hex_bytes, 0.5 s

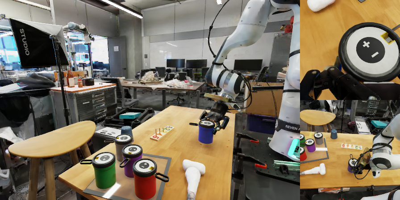R 290 341 737, -58 72 -38, -55 -1 83, 76. Camera 426, 0 23 97, 100 1 0

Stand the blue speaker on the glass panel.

A2782AA2686880179D90A
